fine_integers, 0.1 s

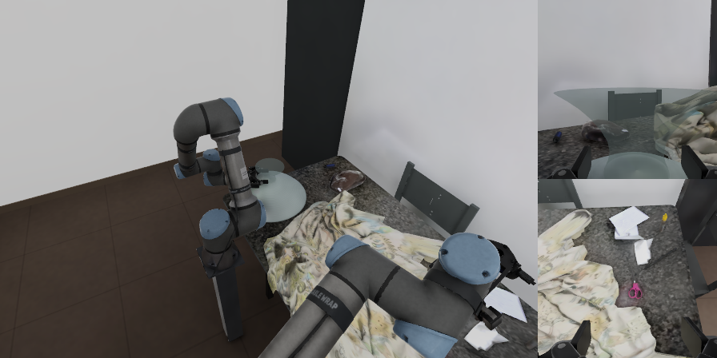R 372 -367 440, 50 1 -86, 0 -100 -1, 88. L 364 554 132, 88 -47 7, -47 -88 0, 87. Camera -170 -464 1075, 36 68 -64, 89 -46 0
37181,-36748,43982,-30245,24,-8170,8760,36448,55353,13211,18690,-4655,20094,8726

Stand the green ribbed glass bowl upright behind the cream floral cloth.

37181,-36749,43984,-30246,24,-8170,8760,37266,54820,13311,18695,-4725,20133,4760
